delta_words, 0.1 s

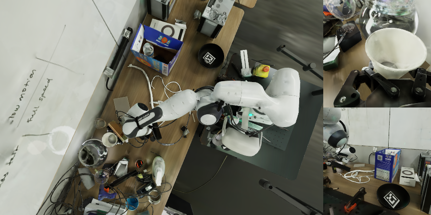R -322 1367 -97, -63 53 -57, -66 1 75, 80. Camera 1407, 0 100 8, 100 0 0

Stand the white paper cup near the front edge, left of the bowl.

R right 2 up 20 near 2 tipaway 1 open 1
